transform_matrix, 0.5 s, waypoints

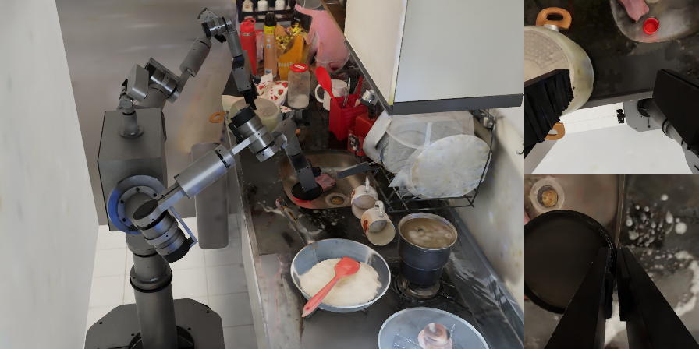R 476 -35 56, 33 3 -94, 10 -100 0, 4. L 334 337 206, 26 -5 -97, -17 -99 1, 72. Camera 110 -1553 1196, 11 82 -56, 99 -14 0
right matrix: 0.938 0.096 0.334 0.476 0.091 -0.995 0.029 -0.035 0.335 0.003 -0.942 0.056; gripper: 0.004
left matrix: 0.952 -0.167 0.256 0.334 -0.159 -0.986 -0.050 0.337 0.261 0.007 -0.965 0.206; gripper: 0.072

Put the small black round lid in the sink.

right matrix: 0.902 0.261 0.344 0.509 0.249 -0.965 0.079 0.023 0.353 0.015 -0.936 0.004; gripper: 0.000
left matrix: 0.952 -0.166 0.256 0.334 -0.158 -0.986 -0.050 0.337 0.261 0.007 -0.965 0.206
